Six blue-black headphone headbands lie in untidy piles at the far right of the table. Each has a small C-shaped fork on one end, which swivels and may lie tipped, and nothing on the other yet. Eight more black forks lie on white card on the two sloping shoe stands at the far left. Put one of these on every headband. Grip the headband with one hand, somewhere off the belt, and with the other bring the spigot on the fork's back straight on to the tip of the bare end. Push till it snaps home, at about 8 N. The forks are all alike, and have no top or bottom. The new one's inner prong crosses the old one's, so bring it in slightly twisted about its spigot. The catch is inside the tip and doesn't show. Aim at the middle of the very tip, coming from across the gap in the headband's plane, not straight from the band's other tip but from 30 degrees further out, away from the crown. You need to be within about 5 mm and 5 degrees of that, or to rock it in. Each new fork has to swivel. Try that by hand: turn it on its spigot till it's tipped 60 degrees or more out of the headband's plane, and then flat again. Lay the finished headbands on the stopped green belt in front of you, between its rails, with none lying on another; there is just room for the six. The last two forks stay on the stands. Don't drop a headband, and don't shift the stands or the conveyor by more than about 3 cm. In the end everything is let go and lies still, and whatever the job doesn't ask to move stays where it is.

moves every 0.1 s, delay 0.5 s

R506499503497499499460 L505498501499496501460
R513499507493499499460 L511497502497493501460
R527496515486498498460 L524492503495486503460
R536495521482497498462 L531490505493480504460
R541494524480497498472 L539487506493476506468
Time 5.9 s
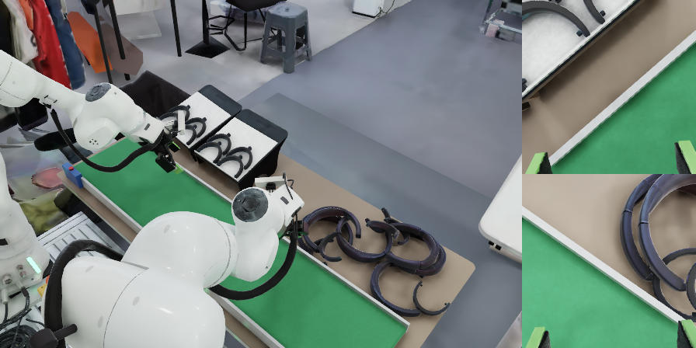C543 R515733448521584550598482489081e462625326 L440736523548585520520512403080e319626471

R540495524480497498481 L541486507493474505478
R537494522480497498490 L540487508495473504488
R536493521481497498500 L538488507497473504500
R534494520482497499500 L532492506501474502500
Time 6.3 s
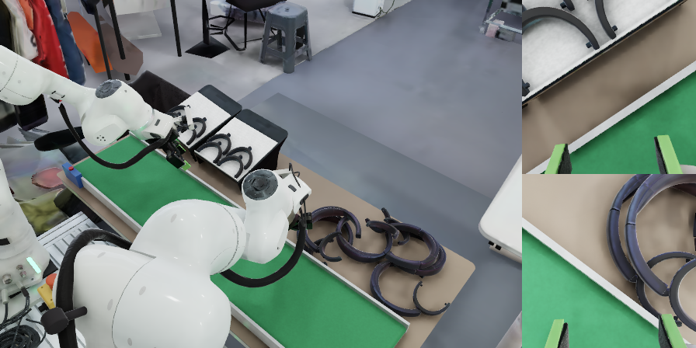C543 R522732451522590538598479494054e465625332 L446734523543588522536506407052e324626471

R532495519483497500500 L529493505505475500500
R530494518485497500500 L523497504509475497500
R529493517486497500500 L521497504512475496500
R525494514487497500500 L521498505514475493500
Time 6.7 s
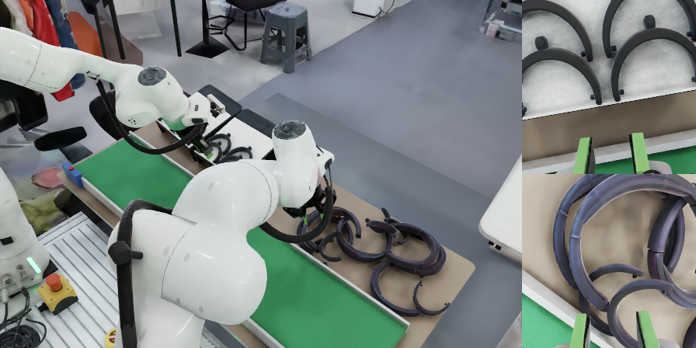C543 R538731460523597512597476506031e476630350 L462729526527592527569500428025e338628477

R523495514487498500500 L523498505515474492500
R520495512489498500500 L524498506516475489500
R518495511491499500500 L526497506517475488500
R516495509492499500500 L523497505516477487500
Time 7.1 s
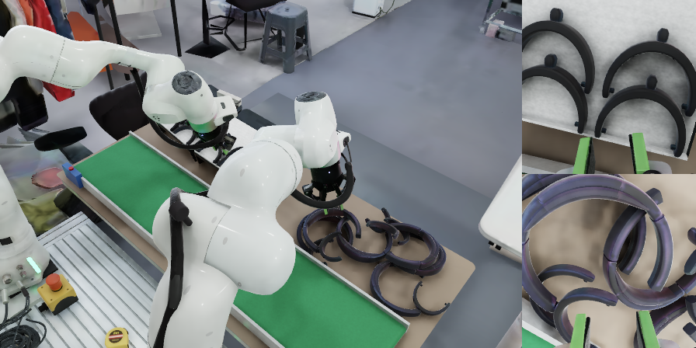C543 R551729467523597490596479516031e487640367 L472727528516589542591503459025e350632483

R514496508493499501500 L522497505515479487500
R510497507495499500500 L516497504511487490500
R507497504497499500500 L511498503508492494500
R503496501 L504497502504496497500
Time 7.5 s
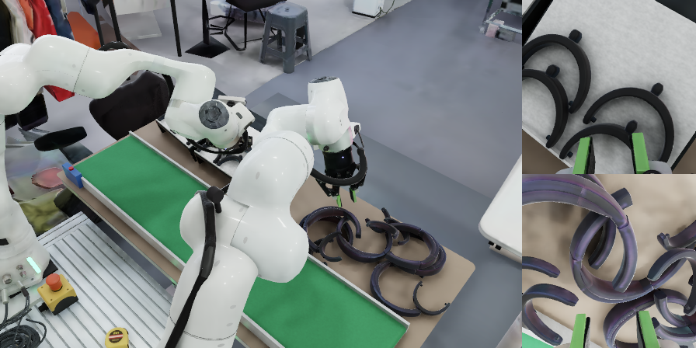C543 R560728472523594474596482523031e493654381 L481726530507576565600494497025e363639484

R501497500 L502497500
hold
L500498501
hold
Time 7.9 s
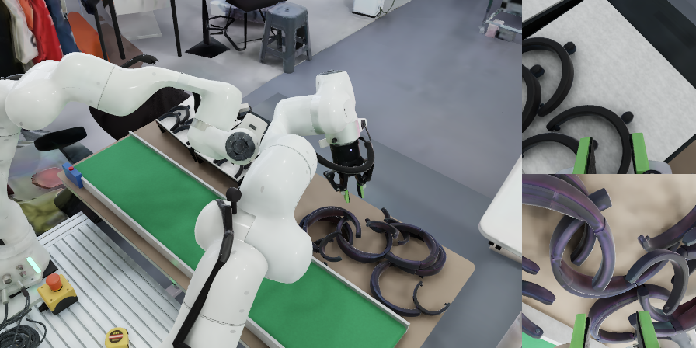C543 R565728475523591466596485526031e497668390 L489726531500562579595476519025e375647482

hold
hold
hold
hold
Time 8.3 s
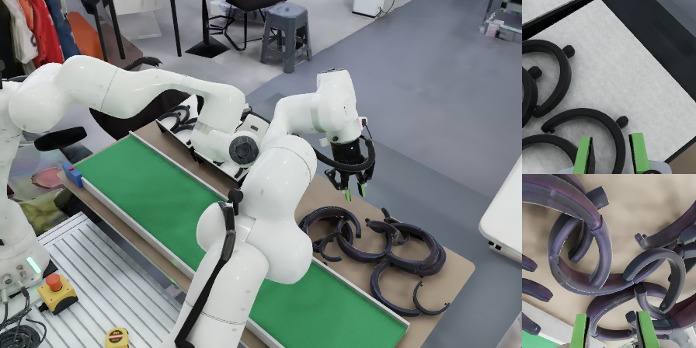C543 R565727475523591466595485526031e497671392 L489725531499560580594474521025e376649482

R500507500 L501504502
R501514499500501500500 L503508503
R503529499500502499500 L506515506
R504537498 L508519507499500499500
R504539496 L507518508
R505534495 L506516507
R505524495 L505513506
R504520497 L505514505
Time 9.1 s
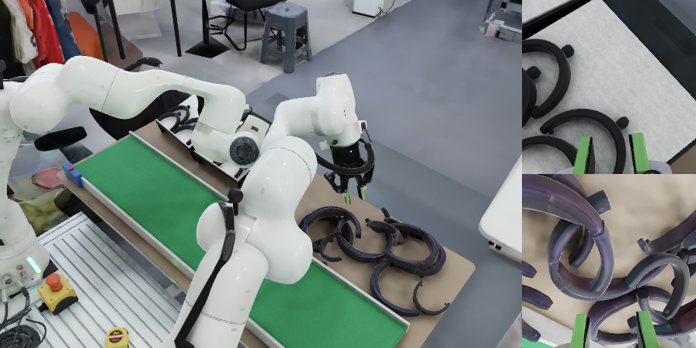C543 R566731474523591465596485525031e497671391 L490727532499560580595475521025e377649482

R502512499 L504510504
R502508500 L503507503
R501503500 L502502502
R501502500 L501501501
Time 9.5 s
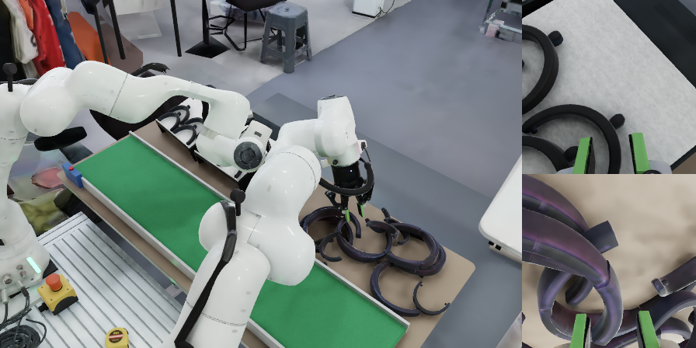C543 R568746473523591465596485525031e498670390 L492734535499561580594474521025e380653483

hold
hold
hold
hold
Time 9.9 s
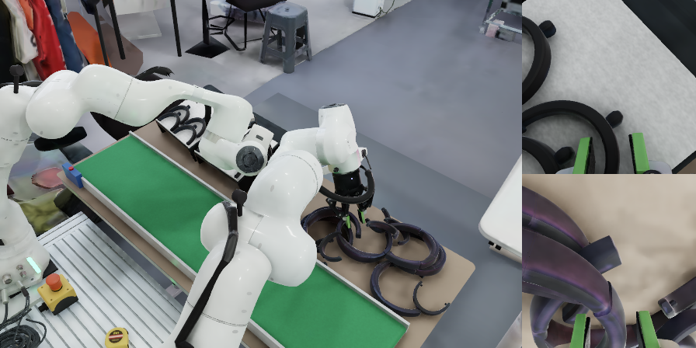C543 R569751472523591465596485525031e499670390 L493738536499560580594474521025e382655484

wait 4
R500500500499501500469 L501500500500500500475
R500499500499501500469 L501500500500500500475
R500499501500500500472 L500500500500500500478
R500500501500500500481 L500500499500500500486
R500500500500500500485 L500500499500500500486
R500500500500500500485 L500500499500500500486
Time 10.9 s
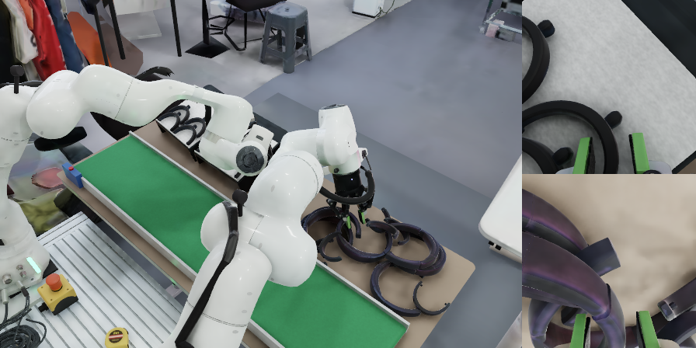C543 R569751472523591465596485524029e499670390 L493738536499560580594474521023e382655484

R500494500500500500485 L498496499
R500488500 L497492499
R499474499 L494481496499502502490
R498466499500501500490 L492474493497504504490
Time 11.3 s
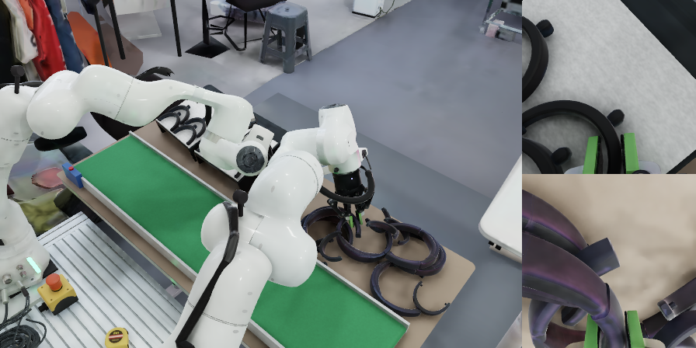C543 R569751472523591465596485524015e499671390 L493738536499560580594474521013e382655484

R490458502503506500490 L487466491493509508490
R483456504505509500490 L484465490490513512490
R474457505508516500490 L483464490488518514490
R469461506510522500490 L483464489487521516490
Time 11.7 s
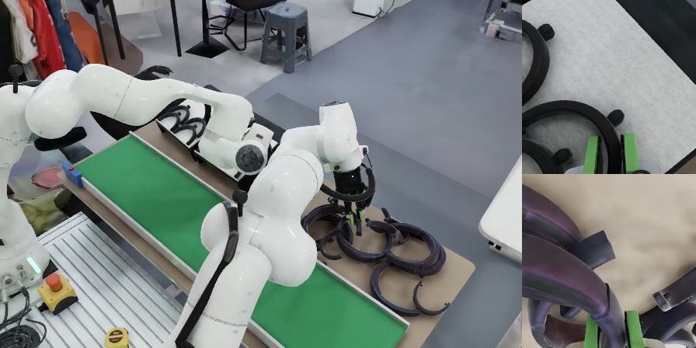C543 R569748472523591465596485524015e499670390 L493736536500560580595474520013e380653484

R467474507512527501490 L483467489487523515490
R465483508513531502490 L483467490487524514490
R464491508513534503490 L484475489487525513490
R464492508513536504490 L484480489488525512490
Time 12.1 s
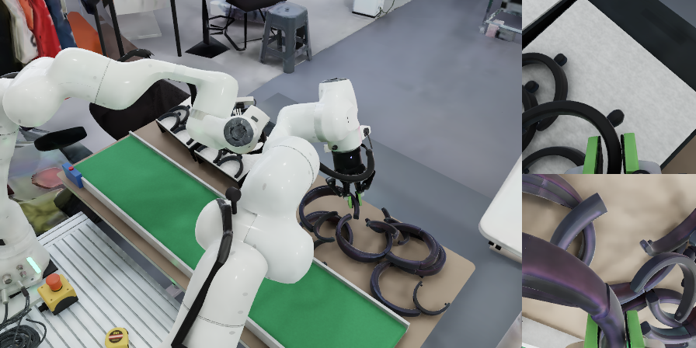C543 R564730473521592468598482512015e497665388 L488721532503569573599490506013e371645483

R463493508512537506490 L485489489488526510490
R463493508510537507490 L485494489488527509490
R463492508508537509490 L485496489489528507490
R463492509507537510490 L485495489490528505490
